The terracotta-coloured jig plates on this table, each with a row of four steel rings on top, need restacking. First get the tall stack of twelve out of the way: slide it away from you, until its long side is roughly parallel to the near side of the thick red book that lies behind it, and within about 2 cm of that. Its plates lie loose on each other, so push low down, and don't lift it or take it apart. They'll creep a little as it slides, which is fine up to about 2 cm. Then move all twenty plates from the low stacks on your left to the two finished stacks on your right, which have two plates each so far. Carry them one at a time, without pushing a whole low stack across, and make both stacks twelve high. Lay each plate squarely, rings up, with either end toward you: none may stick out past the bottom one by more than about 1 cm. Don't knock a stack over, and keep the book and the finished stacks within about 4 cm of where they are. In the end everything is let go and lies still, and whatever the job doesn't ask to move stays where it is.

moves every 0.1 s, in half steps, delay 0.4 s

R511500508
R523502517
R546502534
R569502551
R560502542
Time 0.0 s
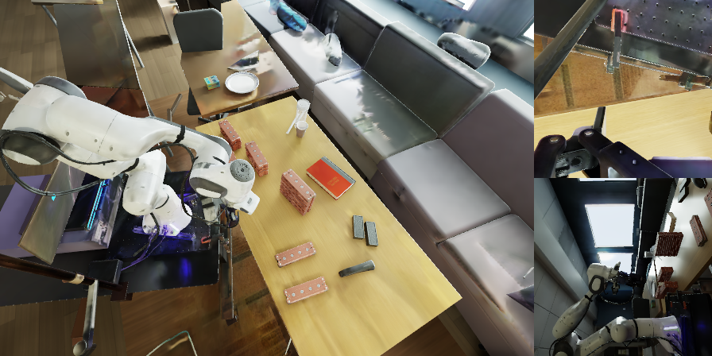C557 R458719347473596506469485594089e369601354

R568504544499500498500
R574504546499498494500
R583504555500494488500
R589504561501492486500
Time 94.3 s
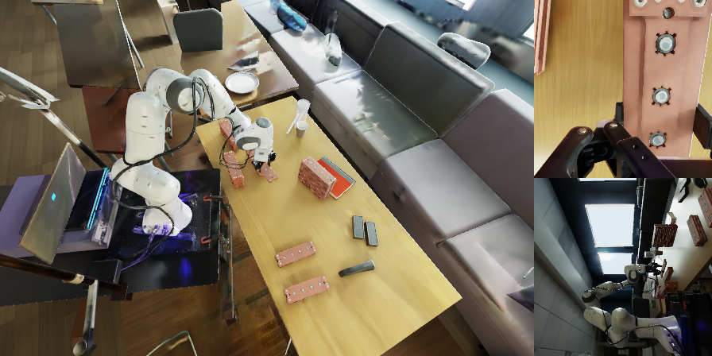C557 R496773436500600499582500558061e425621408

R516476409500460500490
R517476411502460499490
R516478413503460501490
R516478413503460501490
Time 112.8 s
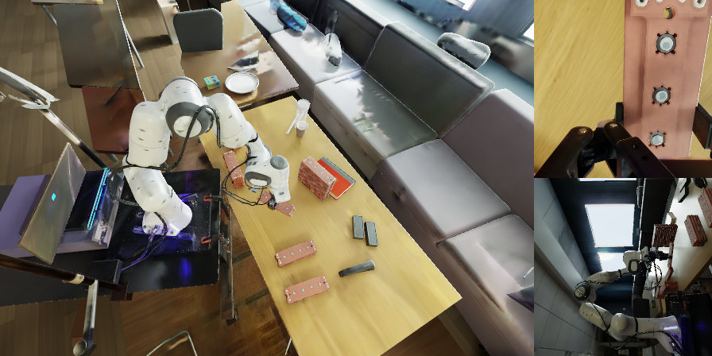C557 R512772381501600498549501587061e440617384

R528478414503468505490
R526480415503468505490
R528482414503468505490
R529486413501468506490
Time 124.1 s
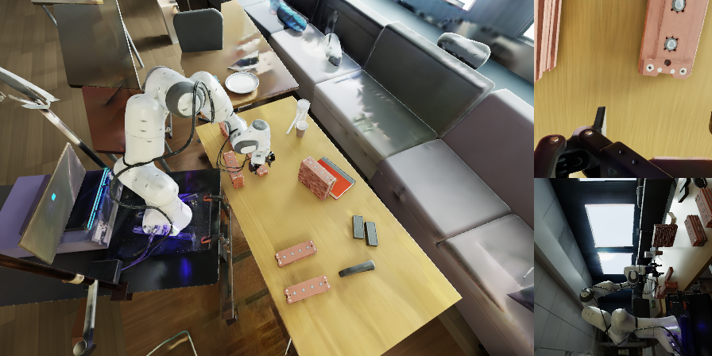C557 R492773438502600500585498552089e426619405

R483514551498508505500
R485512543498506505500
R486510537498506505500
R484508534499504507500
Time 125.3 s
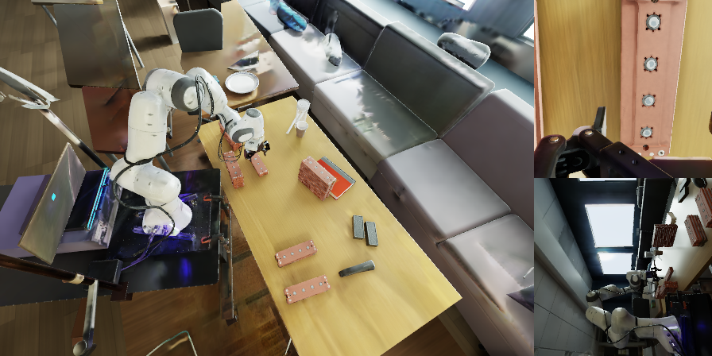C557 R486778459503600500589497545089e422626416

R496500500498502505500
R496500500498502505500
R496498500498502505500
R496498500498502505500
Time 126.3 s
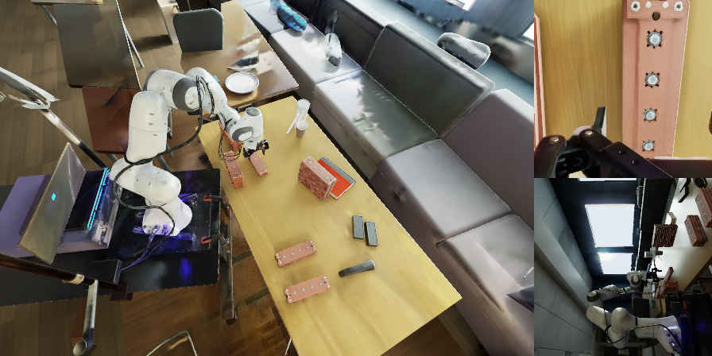C557 R484779462501600500590500544089e422627417

hold
R500518500
R501536502500498500500
R501556502
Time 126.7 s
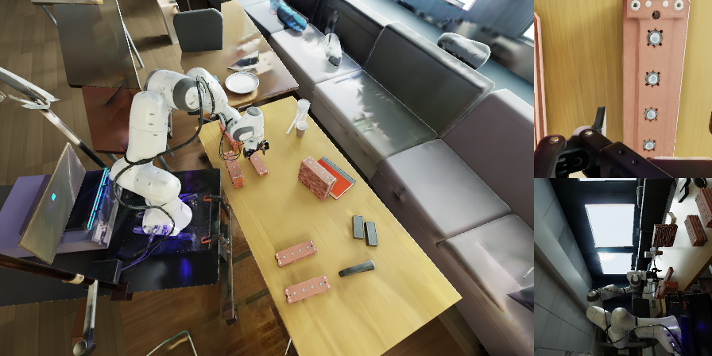C557 R484779461500600500590500544089e422628417

R504570503
R509562504
R512548505503494496500
R513526507504494495500
R511510508504494495500
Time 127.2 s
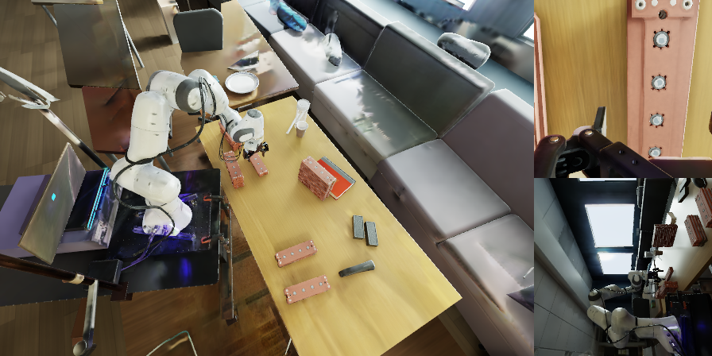C557 R483785461498600498590502543089e424631419

R509502509504494495500
R507498508504494495500
R506498506504494495500
R506500503503494496500
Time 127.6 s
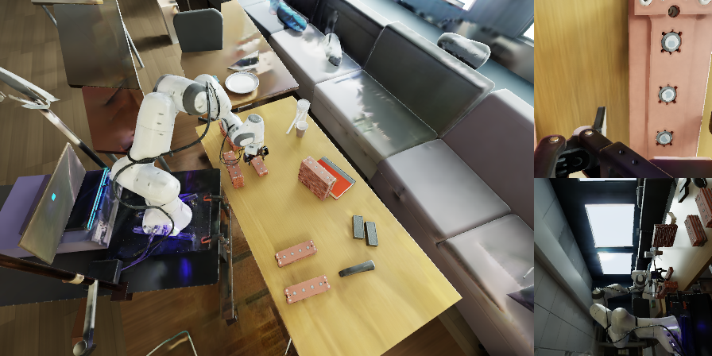C557 R483791461498600498590503543089e426635421

R503500501503496498460
R502500499502498499460
R501500497502498499460
R500500496500500500460
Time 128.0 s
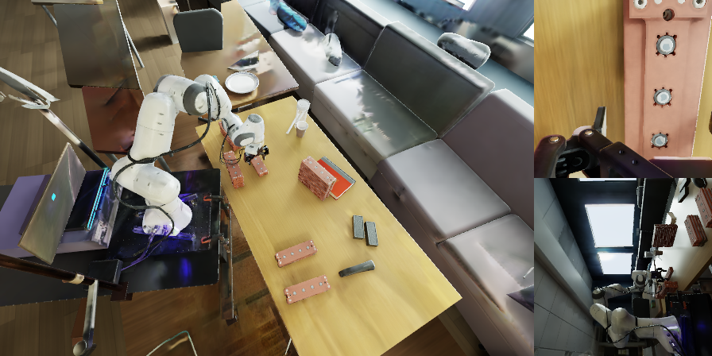C557 R484791462499600499590501544089e426635421

R498500497500500500460
R499498498500500500460
R499498498500500500460
R499498498500500500460
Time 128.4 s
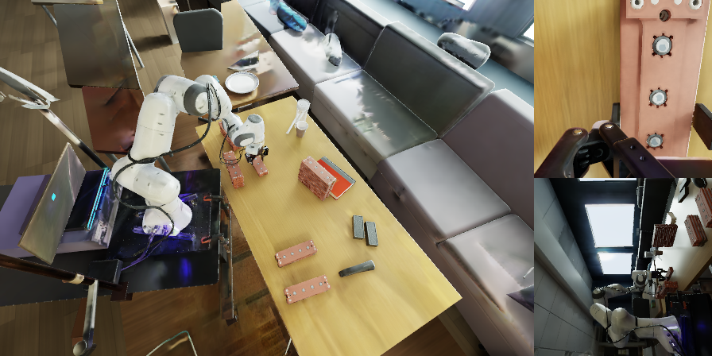C557 R484791462500600500589500545061e427636421

hold
hold
hold
hold
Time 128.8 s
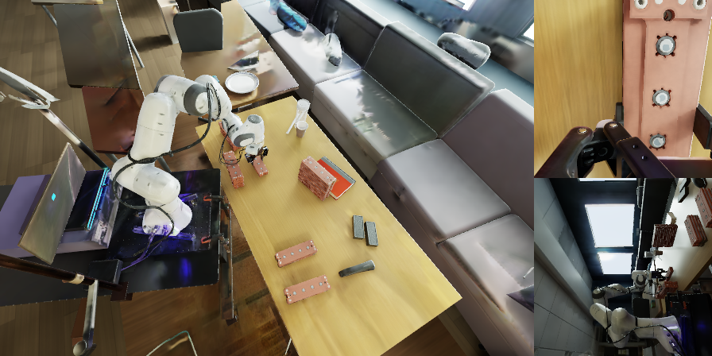C557 R484791462500600500589500545061e426635421

R499482498
R498466497
R507448476
R515432457
R522428433500496500490
R525432417498492501490
R526440410499488503490
R526448408498482501490
R526454408498476501490
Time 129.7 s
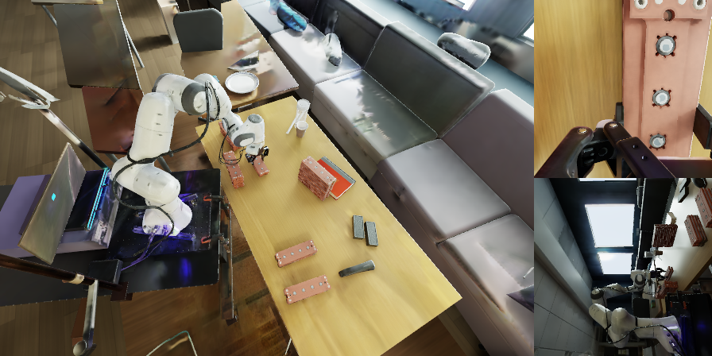C557 R487786458501600500589500545061e427632418

R526456410498474501490
R527460412500470500490
R528460414500468500490
R529462415500468500490
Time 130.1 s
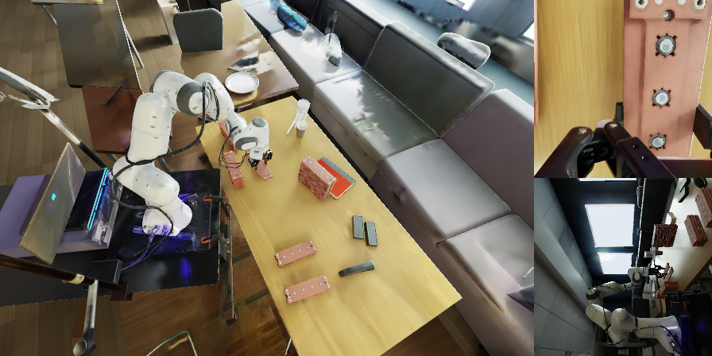C557 R491781444500600500586500551061e429626411

R529464415500466500490
R528466418502464499490
R528468418502462499490
R528468418500460500490
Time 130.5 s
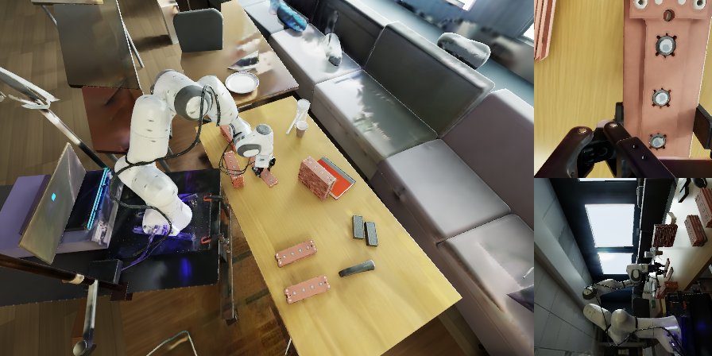C557 R496778429499600499578501563061e432622403

R529468417500458500490
R530470422499460498490
R531472423502460499490
R530472422502458499490
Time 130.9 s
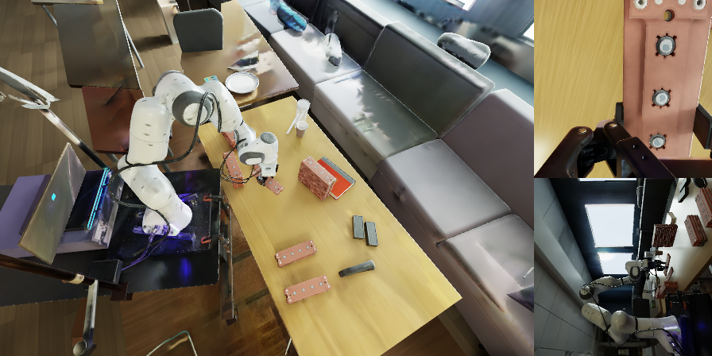C557 R501776415499600500566501575061e435619396

R530474426500460500490
R531474423499460498490
R532476422499460498490
R529478429500462500490
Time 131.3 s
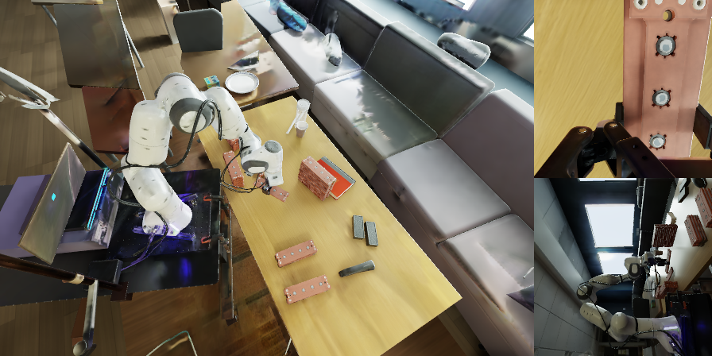C557 R506774402499600500549500587061e438617388

R532478425500460500490
R534478422500460500490
R535478423500460500490
R539480421500460500490
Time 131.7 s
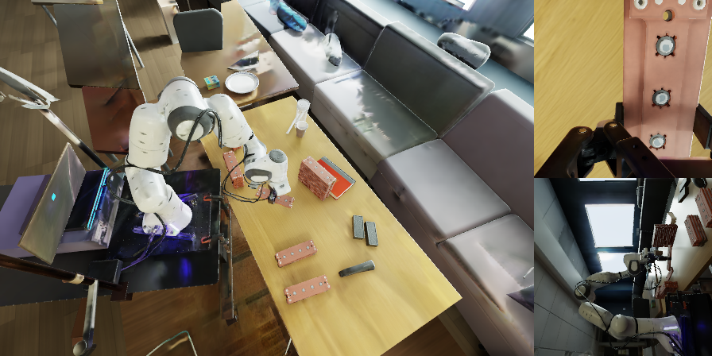C557 R511773389500600500532500595061e441617381

R542480419500460500490
R542482419498462501490
R544484418498462501490
R543488417497462504490
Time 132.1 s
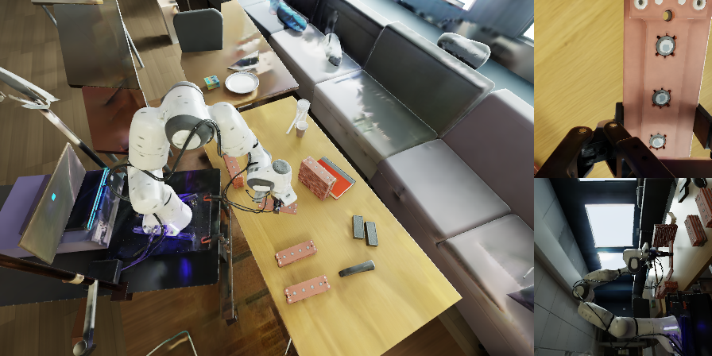C557 R514772376500600500513500599061e443616374

R543492417497464504490
R546496415497466504490
R547500412498468505490
R547504412498468505490
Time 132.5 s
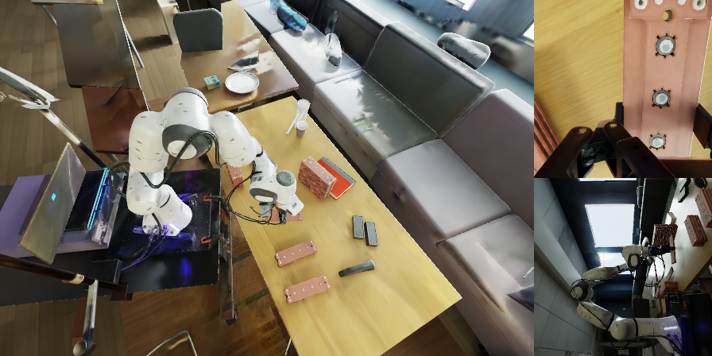C557 R519770363502600500494500600061e444617367

R547508412498472505490
R549510411498474505490
R546512415498476505490
R539510439497482504490
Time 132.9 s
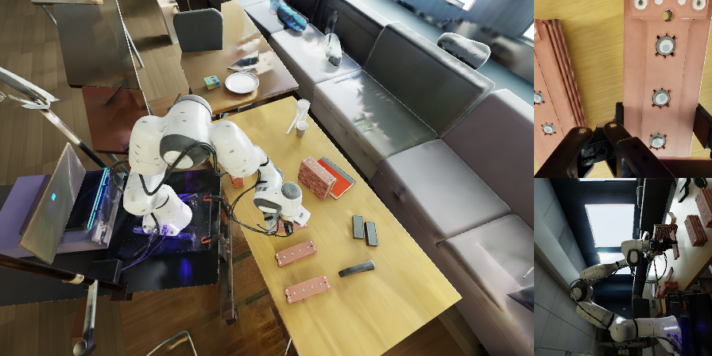C557 R523769351502600501481500598061e446618361

R537512447497488504490
R533512456498492505490
R532512459498494505490
R528510464498496505490
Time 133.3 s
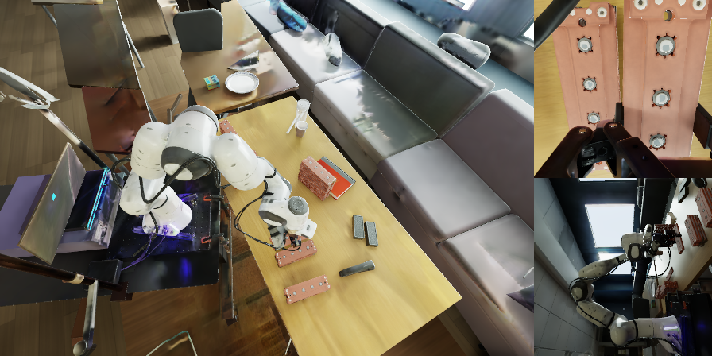C557 R529771337502600501468500595061e449621354

R525512468498496505490
R521512472498496505490
R520512478498496505490
R518510479498498505490
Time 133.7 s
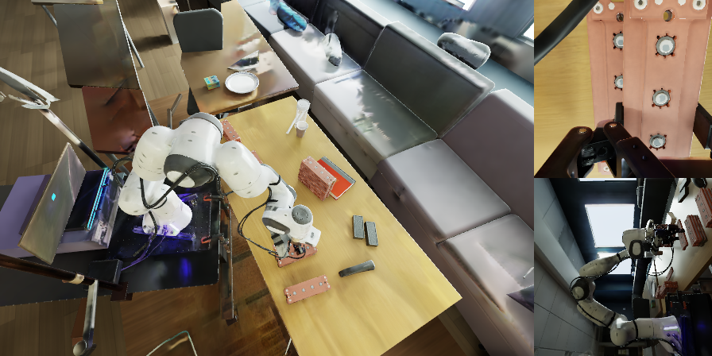C557 R531772331502600501466500594061e451623351

R518508483498498505490
R516510484
R516512487
R514512488
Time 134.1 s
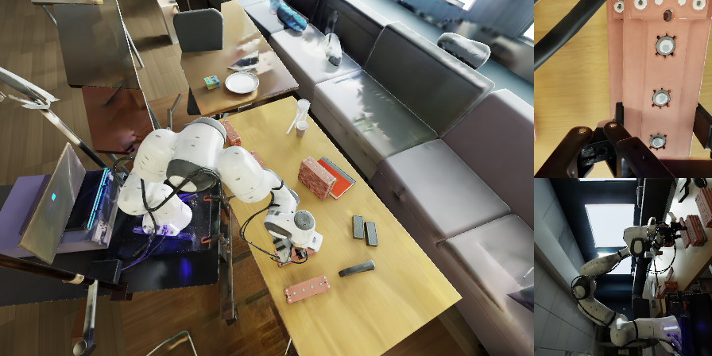C557 R533774328502600501466500594061e453626349

R513510490
R512504493
R513502495
R513498495
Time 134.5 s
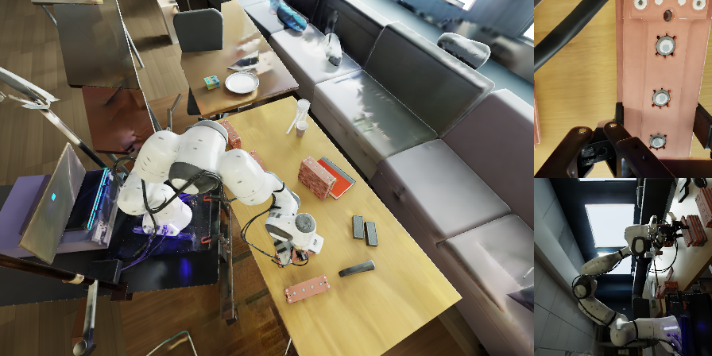C557 R534776326502600501466500594061e454627348

R513498495
R510498494
R506500494
R503502496
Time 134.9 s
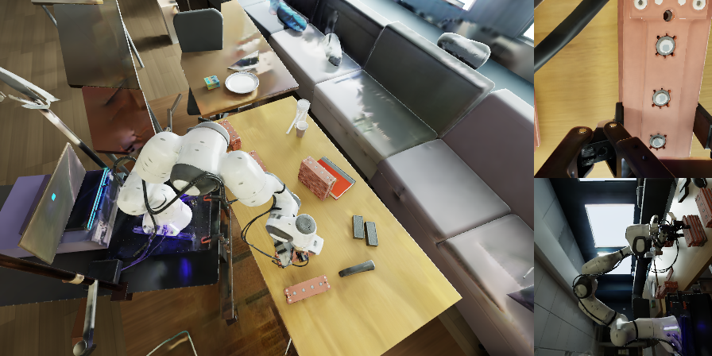C557 R534777326502600501466500594061e455628348

hold
hold
hold
hold
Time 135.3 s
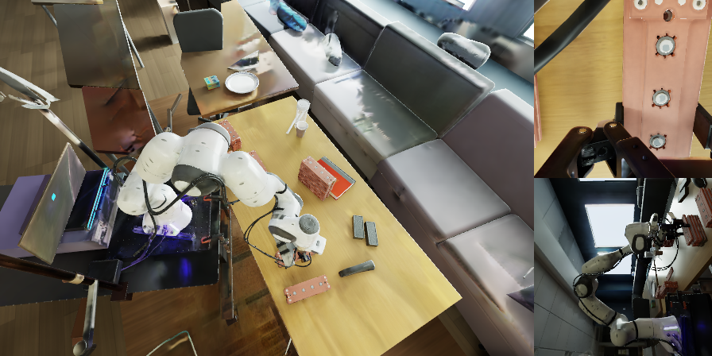C557 R535777325500600501464499593061e455629348

hold
hold
hold
hold
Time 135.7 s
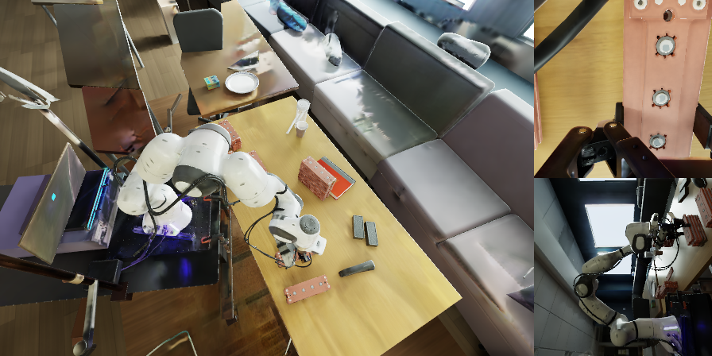C557 R535777325500600500465500594061e456629348

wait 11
R495508498
R495518498
R493518499
R496518500
R497516499499500498514
R500514500499500498512
R502512499499500498512
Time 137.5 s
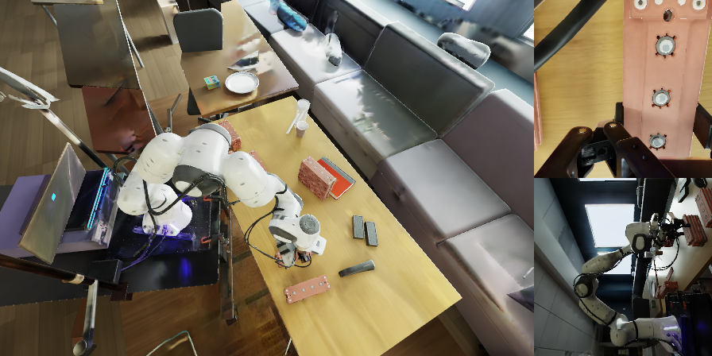C557 R535777325500600500465500594061e456629348

R502512499499500498505
R502512499
R502512499
R500510500
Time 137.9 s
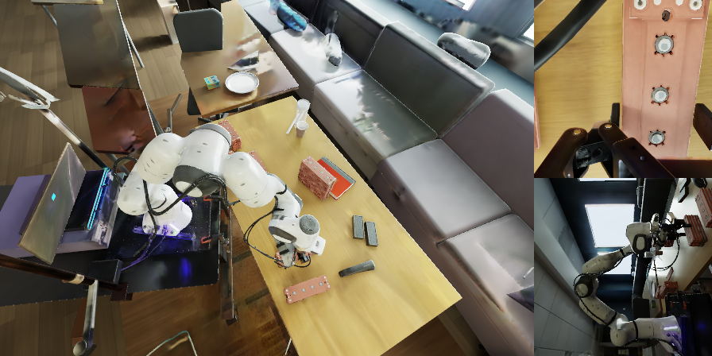C557 R534778325499600500465499594074e456630348

R500506500
hold
hold
hold
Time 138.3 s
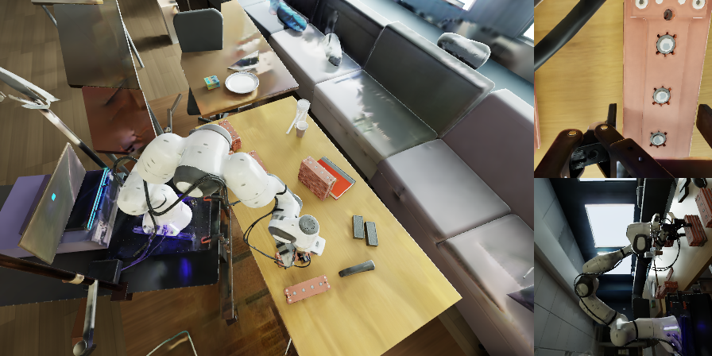C557 R535779325500600500465500594072e456630348

R499484503500500500517
R498470505500500500517
R492448523500500500514
R484430541500500500505
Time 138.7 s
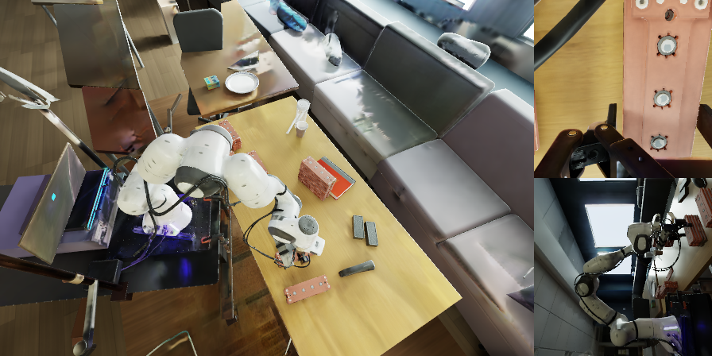C557 R535780325500600500465500594072e457630348

R467428564501506502500
R455434580501512502500
R446442587502516503500
R443454591500520504500
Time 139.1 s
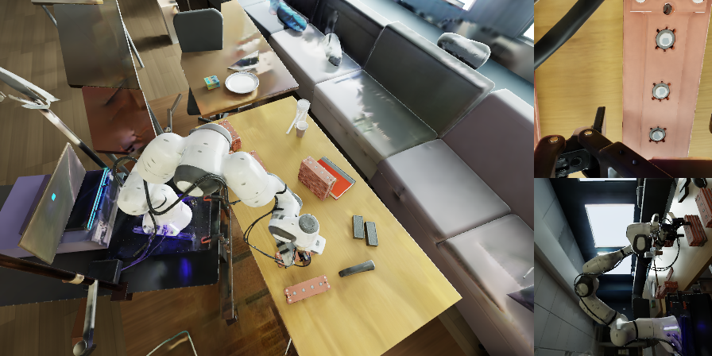C557 R536776327501600499465501594090e455628350

R443462591502522503500
R445468590501524502500
R448474588501528502500
R450478587500530500500
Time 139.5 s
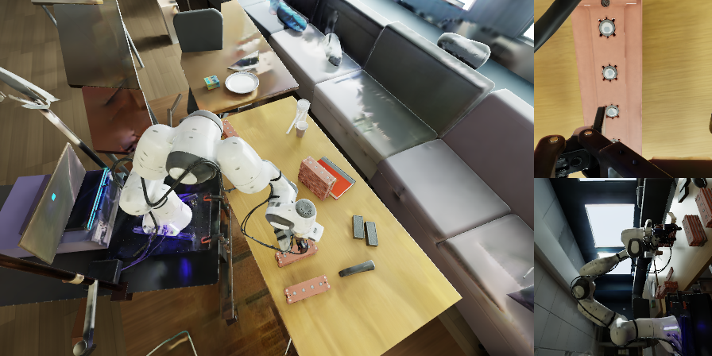C557 R532769339501600499472501596090e450622355

R452482586500532500500
R453484588502534499500
R453486588502536499500
R455488587503538501500
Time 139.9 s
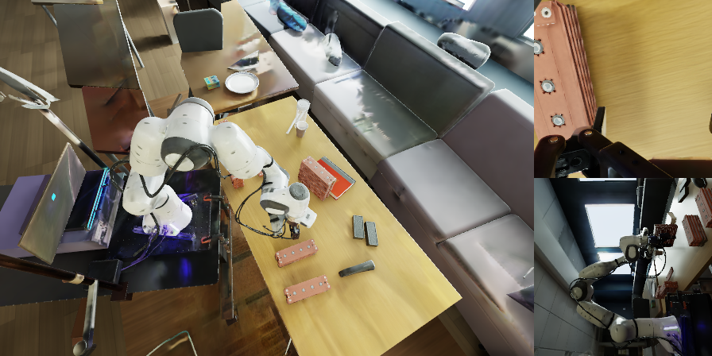C557 R526767353500600499484501599090e446618362

R456490589503540501500
R457492588504540500500
R458492585503540498500
R458494585503540498500
